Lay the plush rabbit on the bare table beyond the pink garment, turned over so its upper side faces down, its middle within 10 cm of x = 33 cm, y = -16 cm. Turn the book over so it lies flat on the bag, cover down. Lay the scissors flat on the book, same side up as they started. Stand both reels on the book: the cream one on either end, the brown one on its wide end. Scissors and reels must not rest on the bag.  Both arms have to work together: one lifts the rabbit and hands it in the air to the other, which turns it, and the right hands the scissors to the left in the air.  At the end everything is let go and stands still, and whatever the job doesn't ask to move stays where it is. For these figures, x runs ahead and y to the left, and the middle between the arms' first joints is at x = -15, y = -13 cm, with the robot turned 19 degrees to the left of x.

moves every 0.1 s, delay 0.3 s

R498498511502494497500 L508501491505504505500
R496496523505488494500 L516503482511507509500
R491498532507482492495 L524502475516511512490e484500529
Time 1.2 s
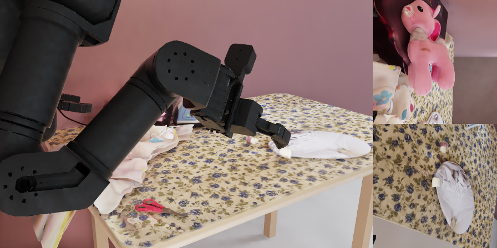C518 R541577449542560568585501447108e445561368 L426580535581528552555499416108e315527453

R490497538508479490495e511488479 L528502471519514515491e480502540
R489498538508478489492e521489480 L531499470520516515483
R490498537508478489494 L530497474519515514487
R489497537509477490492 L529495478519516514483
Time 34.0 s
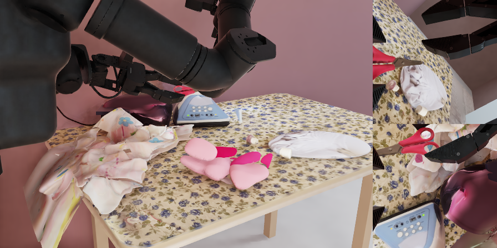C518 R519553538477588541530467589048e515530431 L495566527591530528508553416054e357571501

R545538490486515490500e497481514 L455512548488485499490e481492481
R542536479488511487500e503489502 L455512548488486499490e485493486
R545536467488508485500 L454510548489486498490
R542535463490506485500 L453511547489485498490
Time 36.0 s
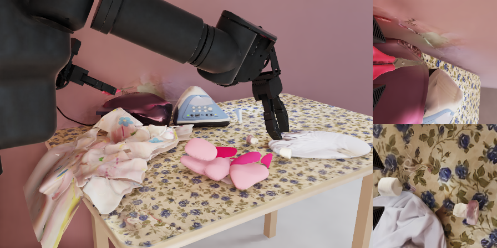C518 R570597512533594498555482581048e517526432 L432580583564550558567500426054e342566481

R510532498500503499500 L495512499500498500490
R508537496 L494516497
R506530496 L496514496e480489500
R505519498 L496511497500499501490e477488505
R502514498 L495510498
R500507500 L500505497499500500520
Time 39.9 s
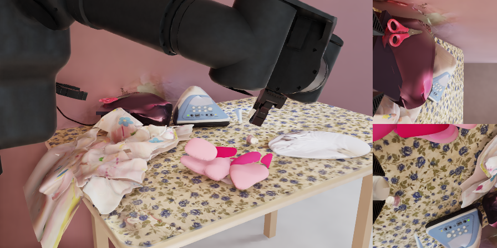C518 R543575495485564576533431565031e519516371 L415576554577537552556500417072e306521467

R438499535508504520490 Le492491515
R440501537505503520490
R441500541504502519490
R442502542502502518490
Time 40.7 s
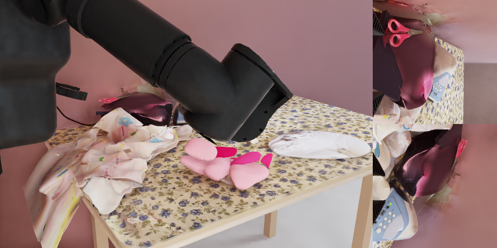C518 R497574523470531590575449542031e512536380 L415576554577537552556500417072e305519470

R449502547497500514490
R450502548497499513490
R449502549496498513490
R451504549495499512490e467517553
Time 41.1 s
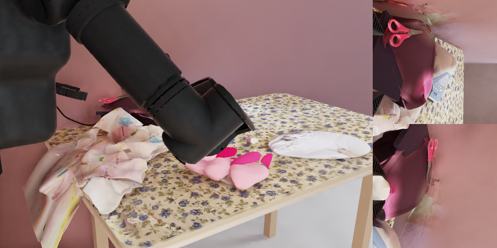C518 R476576542464527590584468543031e503551396 L415576554577537552556500417072e304518472

R451503549494498510490e466511555
R452503549493498510490
R461502542494498508490
R466502533496498506490
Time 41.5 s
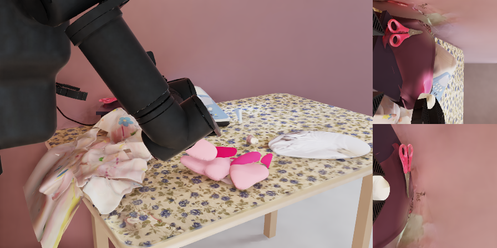C518 R455578562458526587588487546031e492559417 L415576554577537552556500417072e304518472

R483502518498499503490
R493500505e502495507
Re506496502
hold
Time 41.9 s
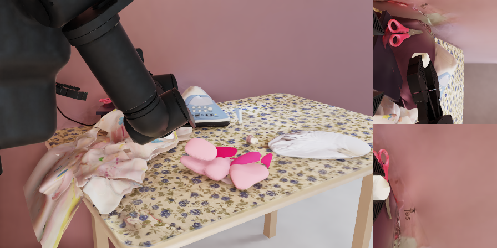C518 R441579577454528584588500548031e482559434 L415576554577537552556500417072e304518472

hold
hold
R500508500
R500517500
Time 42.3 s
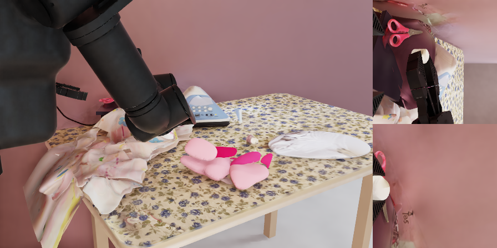C518 R440579577453528584587500549031e483558436 L415576554577537552556500417072e304518472

R499517499
R497512499e506496502
R497504500500500500519e507496502
R501502500499500499519
R500500500500500500516
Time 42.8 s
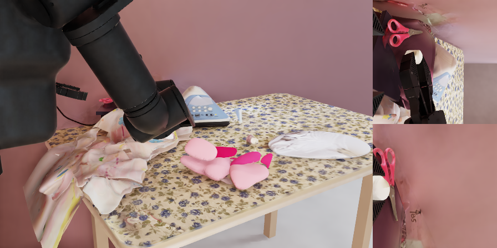C518 R440584578453528584587500548031e482558436 L415576554577537552556500417072e304518472

R500499500500500500507
hold
hold
hold
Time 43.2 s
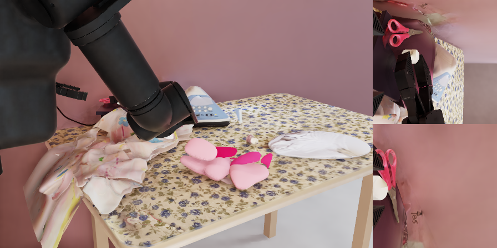C518 R440585578453528584587500548047e484557436 L415576554577537552556500417072e304518472

hold
R504496492
R508492485
R519488475499500497500
R527484468498499494500
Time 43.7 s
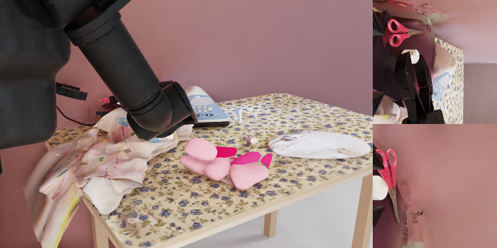C518 R440584577453528584587500549048e485557435 L415576554577537552556500417072e304518472

R544485471497499490500
R557488478497498488500
R565493485496498487500
R566497489495499487500
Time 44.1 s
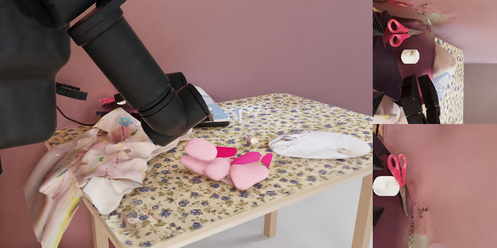C518 R449581566454534582587497550048e494555427 L415576554577537552556500417072e304518472

R566499491495498487500
R567502492495498488500
R567506491494499488500
R565508490493499488500
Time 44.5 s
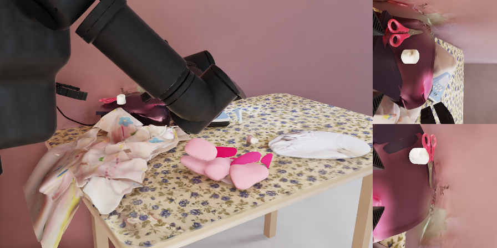C518 R473579559458547578583485554048e507546422 L415576554577537552556500417072e304518472

R564509488492498488500
R564510487492498488500e509484504
R563511485491499488500e507486505
R561512483491499488500
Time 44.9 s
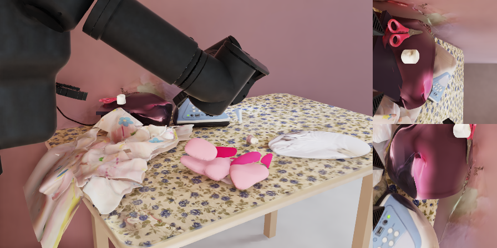C518 R500582555465561571578477558048e515537421 L415576554577537552556500417072e304518472

R560513480490499487500
R560517476488500487500
R556517473487499487500
R555518470487500487500
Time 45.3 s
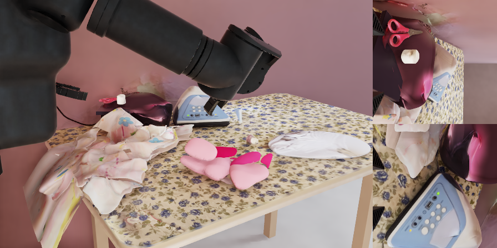C518 R525588548475575561571471564048e519530423 L415576554577537552556500417072e304518472

R544516473489500489500
R534514476491500491500
R517508488495500495500e499502501
R505503496e498504501
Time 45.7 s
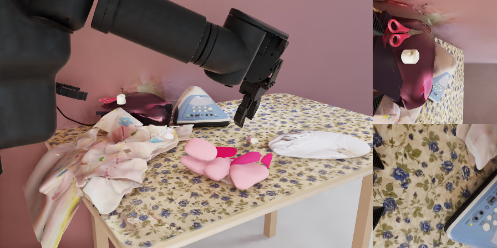C518 R547595536490588546565471570048e521524425 L415576554577537552556500417072e304518472

R497501501
R498501500
hold
hold
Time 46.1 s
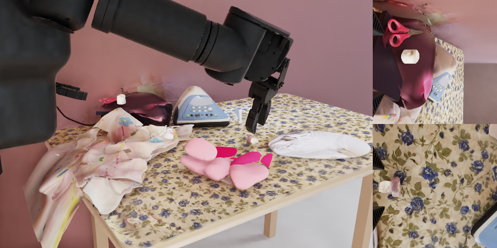C518 R554598532496591540563471572048e521524426 L415576554577537552556500417072e304518472

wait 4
R499515506500498500500
R499530513500496499500
R498533511500497499500
R498528508
R500518505
R499512504
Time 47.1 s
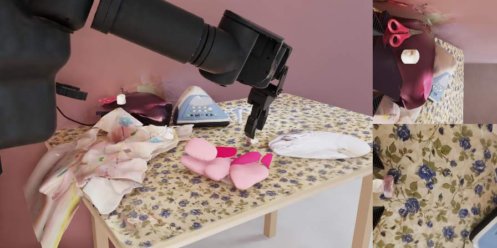C518 R554604535495591541561470574048e518525431 L415576554577537552556500417072e304518472

R501506502
R501502500
hold
hold
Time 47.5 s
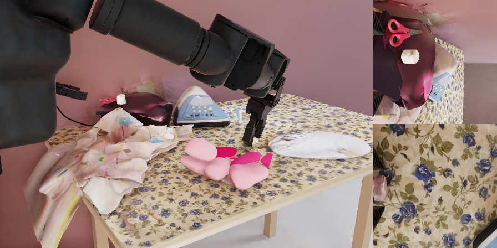C518 R553611538495591541561470574048e514527437 L415576554577537552556500417072e304518472

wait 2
R501500500500499500460
R501499500500499500460
R500499500500500500462
R499499501500500500468
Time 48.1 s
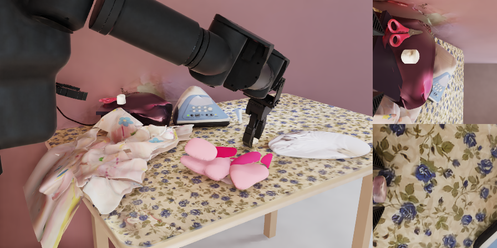C518 R553612538495591541560470574043e514527437 L415576554577537552556500417072e304518472

R498491498500500500468
R497481497500500500468
R492471498504493495490
R488464500508487490490
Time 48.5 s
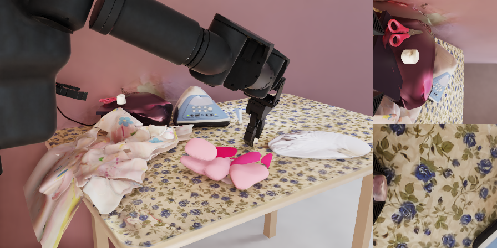C518 R553611538495591540560470574033e515527436 L415576554577537552556500417072e304518472

R478468501510482486490
R468473503511478484490
R458477505510477484490
R456478506510477483490
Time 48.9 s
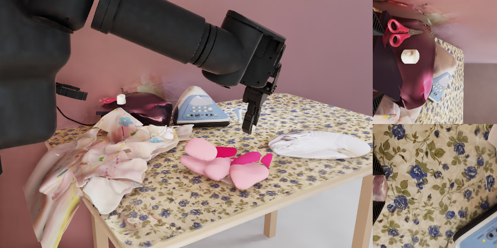C518 R550598537499588547547459578033e520525425 L415576554577537552556500417072e304518472

R450480509510476483490
R449481509510477483490e500503488
R447481511510477482490e499504493
R445483512510478483490
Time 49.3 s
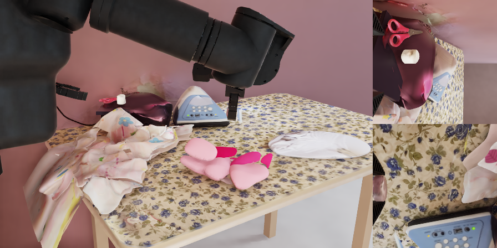C518 R534588541503579561507439579033e523524414 L415576554577537552556500417072e304518472

R443486512510478483490
R442487512509478482490
R440488513509478481490
R440489515510477481490
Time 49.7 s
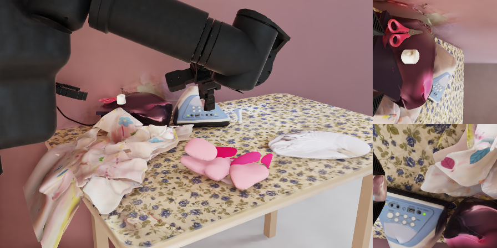C518 R513580546502568573465432564033e523524412 L415576554577537552556500417072e304518472

R439493514510478481490
R440495514510479481490e492507522
R437498514510479481490
R438501514510479481490
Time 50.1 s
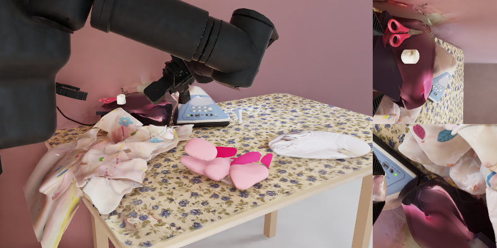C518 R490576552495557582429440538033e522525418 L415576554577537552556500417072e304518472

R438505513511479481490
R442505515512480481490
R442509514511480481490
R443510514512480481490
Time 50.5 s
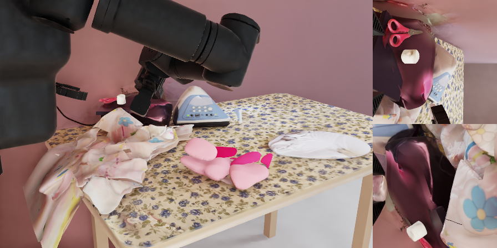C518 R465575558485546587408462504033e518527428 L415576554577537552556500417072e304518472

R453511511510483484490e481506525
R463511509508487488490
R481507505504494494490
R493504500
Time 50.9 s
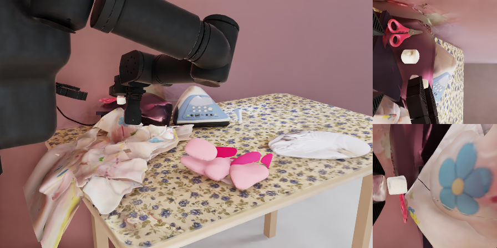C518 R442577564471536588404491472033e512528440 L415576554577537552556500417072e304518472

hold
hold
R500509500
R500517500
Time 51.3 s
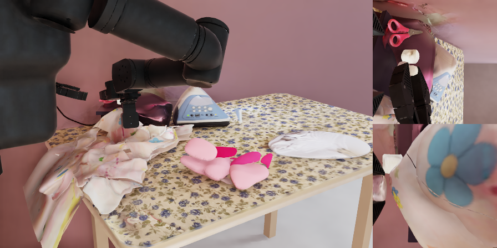C518 R435579566466534588407500464033e509529444 L415576554577537552556500417072e304518472

R498517499
R498512499
R498505500499500501519
R499503499499500501519
R499500500500499500516
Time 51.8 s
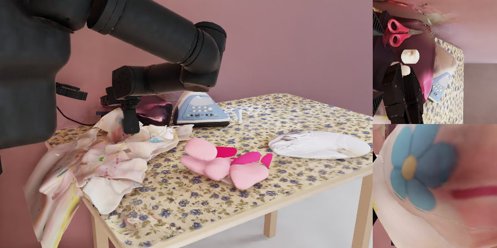C518 R435584566467534588407501464033e507531444 L415576554577537552556500417072e304518472

R500500500500500500507
hold
hold
hold
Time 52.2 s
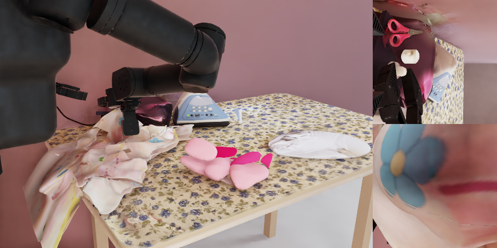C518 R435585566466535587407500464050e507532444 L415576554577537552556500417072e304518472

hold
R502495493
R505491486
R511484476
R515480469
R517473462e526487463
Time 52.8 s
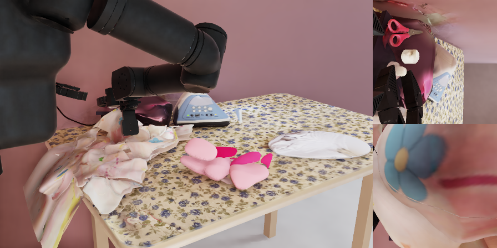C518 R435584564466535587407499464051e509531442 L415576554577537552556500417072e304518472

R518469457e526484458
R516469464
R514475472
R508486486
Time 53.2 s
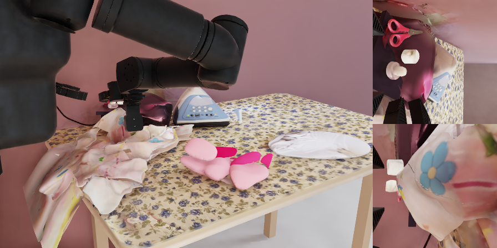C518 R440576549466535587407499464051e517527431 L415576554577537552556500417072e304518472

R504494497
R501498500
R502499501
hold
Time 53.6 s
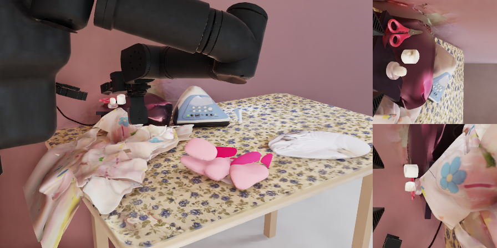C518 R444568540466535587407499464051e523522421 L415576554577537552556500417072e304518472

hold
hold
hold
hold
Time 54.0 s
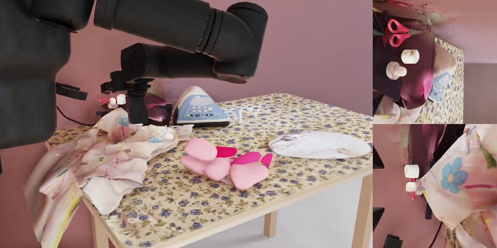C518 R444568540466535588407500464051e523522421 L415576554577537552556500417072e304518472

hold
hold
hold
hold
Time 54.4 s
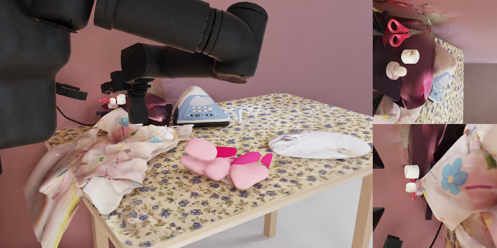C518 R445568540466535588407500464051e523522421 L415576554577537552556500417072e304518472

hold
hold
hold
hold
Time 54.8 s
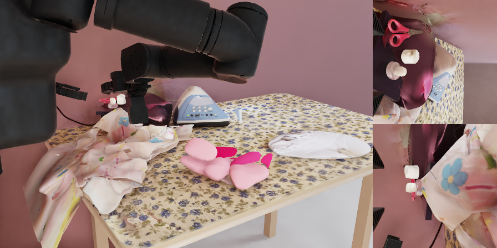C518 R445568540466535588407500464051e523522421 L415576554577537552556500417072e304518472

done
